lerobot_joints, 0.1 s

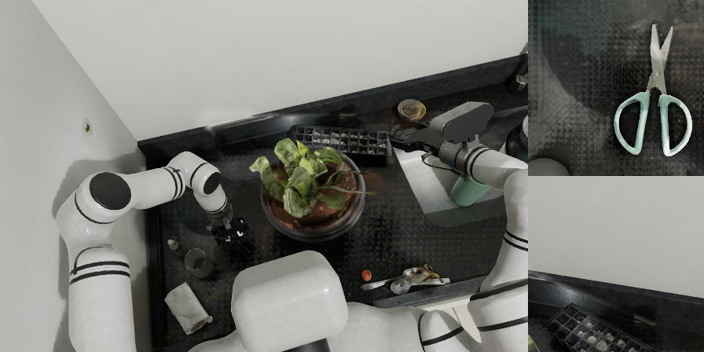R joints 7 111 -49 -115 -128 -85 152, 431 -326 246, 79 21 -57, 27 -96 2, 62. L joints -90 -87 7 -65 58 -47 -64, 349 125 50, -3 0 -100, 29 -96 0, 52. Camera 1 1 960, 49 1 -87, -18 -98 -11
{"right_j1.pos": 6.8, "right_j2.pos": 111.3, "right_j3.pos": -49.4, "right_j4.pos": -114.6, "right_j5.pos": -128.2, "right_j6.pos": -84.8, "right_j7.pos": 152.2, "right_grip.pos": 100, "left_j1.pos": -90.1, "left_j2.pos": -87.4, "left_j3.pos": 6.6, "left_j4.pos": -64.7, "left_j5.pos": 57.7, "left_j6.pos": -46.5, "left_j7.pos": -63.8, "left_grip.pos": 84}

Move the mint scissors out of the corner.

{"right_j1.pos": 6.8, "right_j2.pos": 111.3, "right_j3.pos": -49.4, "right_j4.pos": -114.6, "right_j5.pos": -128.2, "right_j6.pos": -84.8, "right_j7.pos": 152.2, "right_grip.pos": 100, "left_j1.pos": -89.4, "left_j2.pos": -87.3, "left_j3.pos": 6.3, "left_j4.pos": -64.2, "left_j5.pos": 57.5, "left_j6.pos": -46.5, "left_j7.pos": -62.4, "left_grip.pos": 64}
